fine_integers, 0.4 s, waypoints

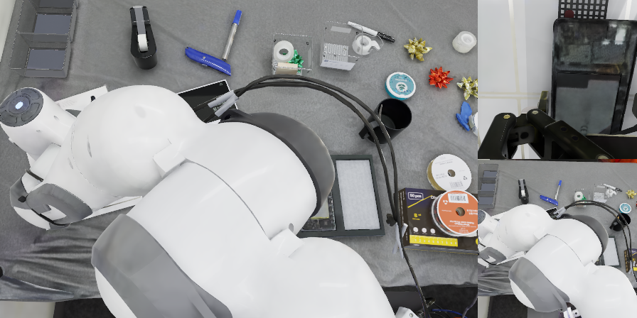R 432 465 14, 0 0 -100, -96 -29 0, 86. Camera 154 182 899, 35 -7 -93, -1 -100 7
43171,46529,1417,25174,-18772,88,8644

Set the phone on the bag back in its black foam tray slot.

43302,46476,1427,25168,-18790,111,8265
